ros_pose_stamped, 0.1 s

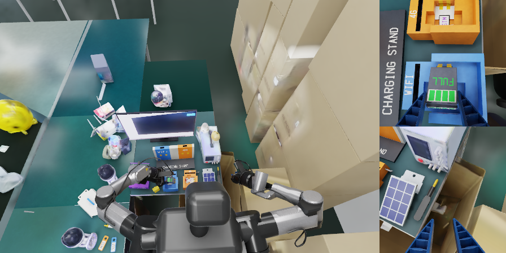R 362 -278 173, 52 25 -82, 43 -90 0, 26. L 380 167 84, 9 -55 -83, -100 -4 -8, 41. Camera -94 36 1450, 55 -3 -83, -5 -100 0
right_pose: {position: {x: 0.3616, y: -0.2781, z: 0.1729}, orientation: {x: -0.931, y: -0.208, z: -0.294, w: 0.066}}
right_gripper: {position: 0.0264}
left_pose: {position: {x: 0.3796, y: 0.1672, z: 0.0843}, orientation: {x: 0.683, y: -0.670, z: 0.233, w: 0.172}}
left_gripper: {position: 0.0408}

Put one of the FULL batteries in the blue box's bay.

right_pose: {position: {x: 0.3616, y: -0.2781, z: 0.1730}, orientation: {x: -0.931, y: -0.208, z: -0.294, w: 0.067}}
right_gripper: {position: 0.0259}
left_pose: {position: {x: 0.3791, y: 0.1693, z: 0.0812}, orientation: {x: 0.684, y: -0.670, z: 0.230, w: 0.171}}
left_gripper: {position: 0.0222}
